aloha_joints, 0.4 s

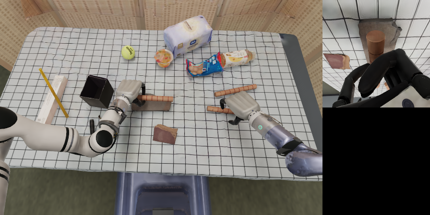R joints 40 -67 1 -102 -58 48 -21, 368 -252 87, -9 25 -96, 93 36 1, 52, tips -9 84 128, -20 129 146, -22 77 84, -37 81 73, -51 82 59. L joints -59 -94 -15 -92 21 61 41, 441 86 79, 1 -53 -85, 100 -3 3, 22, tips -4 93 120, 16 115 145, 16 79 82, 31 83 70, 47 86 60. Camera 142 7 739, 36 1 -93, 1 -100 -1
[-1.021, -1.641, -0.254, -1.601, 0.364, 1.071, 0.722, 0.21, -0.004, 0.093, 0.120, 0.016, 0.115, 0.145, 0.016, 0.079, 0.082, 0.031, 0.083, 0.070, 0.047, 0.086, 0.060, 0.696, -1.166, 0.009, -1.781, -1.011, 0.838, -0.359, 0.51, -0.009, 0.084, 0.128, -0.020, 0.129, 0.146, -0.022, 0.077, 0.084, -0.037, 0.081, 0.073, -0.051, 0.082, 0.059]

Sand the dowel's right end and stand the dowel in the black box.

[-1.012, -1.624, -0.135, -1.701, 0.605, 1.203, 0.807, 0.00, -0.004, 0.093, 0.120, 0.016, 0.115, 0.145, 0.016, 0.079, 0.082, 0.031, 0.083, 0.070, 0.047, 0.086, 0.060, 0.696, -1.166, 0.009, -1.781, -1.011, 0.838, -0.359, 0.49, -0.009, 0.084, 0.128, -0.020, 0.129, 0.146, -0.022, 0.077, 0.084, -0.037, 0.081, 0.073, -0.051, 0.082, 0.059]
